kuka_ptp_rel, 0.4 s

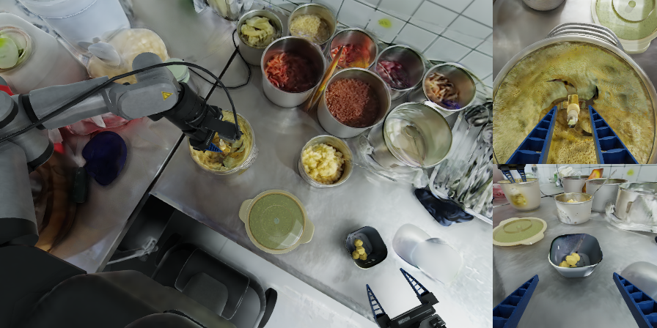R joints -36 -73 119 -48 125 87 110, 279 -396 68, 57 74 -36, 79 -61 0, 100. L joints -50 65 -52 -94 -84 -61 -37, 391 180 108, 6 -46 -89, -99 -13 -1, 41. Camera 223 4 839, 20 11 -97, 49 -87 0

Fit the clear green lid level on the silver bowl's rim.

R: GRIP(101.0)
L: PTP_REL {A1 -9.40, A2 8.79, A3 6.43, A4 -7.23, A5 9.14, A6 -10.90, A7 -7.34}
L: GRIP(42.2)
